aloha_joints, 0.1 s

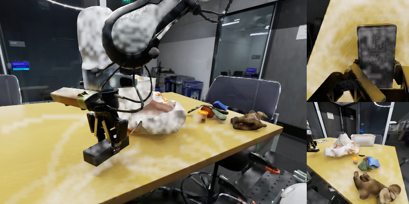R joints 17 23 29 -116 -16 132 126, 404 417 55, -5 -3 -100, 94 34 -6, 49. Camera 29 545 296, 78 -57 -26, -59 -81 4
[0.301, 0.408, 0.514, -2.028, -0.280, 2.303, 2.198, 0.59]

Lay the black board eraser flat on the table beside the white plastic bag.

[0.336, 0.458, 0.476, -2.020, -0.340, 2.368, 2.258, 0.11]
